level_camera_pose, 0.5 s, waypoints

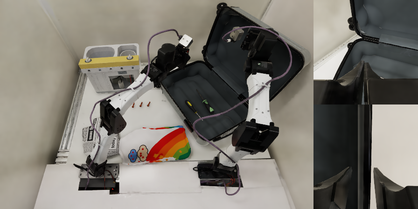R 461 477 646, 35 8 93, 5 -100 6, 36. L 142 600 648, 69 13 71, 72 -1 -70, 0. Camera 949, -2 85 53, 100 2 0
R615619412535508593505400506036 L536650412569513571572499430000

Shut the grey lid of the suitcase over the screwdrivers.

R615618411535506594505400505011 L535649412569512571572499431000
